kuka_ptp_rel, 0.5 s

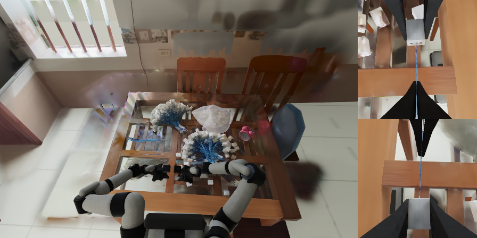R joints 52 160 60 -128 86 -1 -18, 358 2 62, -1 64 -77, 100 0 0, 24. L joints -33 63 -57 -115 16 10 -47, 361 79 63, -5 -67 -74, -100 6 1, 0. Camera -129 -20 1218, 65 2 -76, 3 -100 -1

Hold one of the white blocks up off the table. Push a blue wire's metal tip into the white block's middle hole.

R: PTP_REL {A1 4.25, A2 1.86, A3 -0.41, A4 3.21, A5 -2.39, A6 -1.11, A7 1.10}
R: GRIP(0.0)
L: PTP_REL {A1 2.29, A2 -2.80, A3 0.03, A4 3.28, A5 -2.55, A6 -1.01, A7 0.59}
L: GRIP(0.0)
